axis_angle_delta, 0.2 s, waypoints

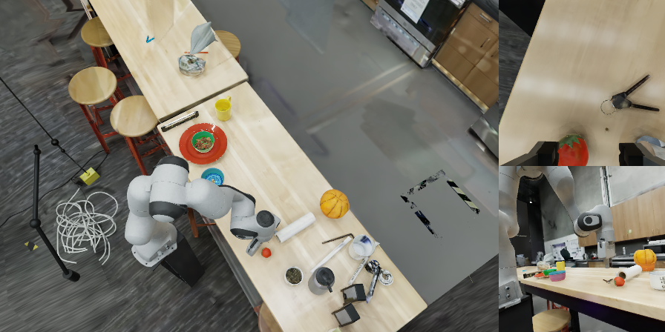R 272 -389 95, -1 0 -100, 100 4 -1, 44. Camera -101 -624 1684, 35 29 -89, 64 -77 0

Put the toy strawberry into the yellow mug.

position: -0.5 -1.3 -0.1; rotation: 0.29 -0.26 0.92 1.1; gripper: 4.4
